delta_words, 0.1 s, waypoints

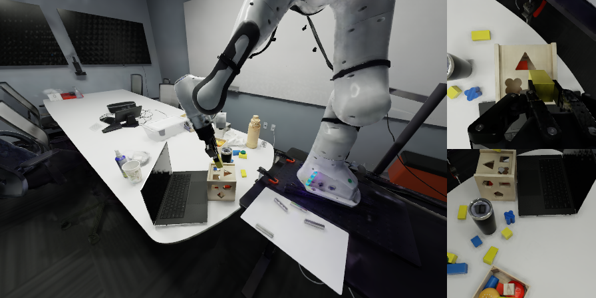R -23 389 531, 35 93 -5, -4 -4 -100, 29. Camera 628, 1 54 84, 100 -2 0

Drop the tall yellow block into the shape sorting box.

R right 11 down 8 near 19 ccw 2 tipright 2 close 28
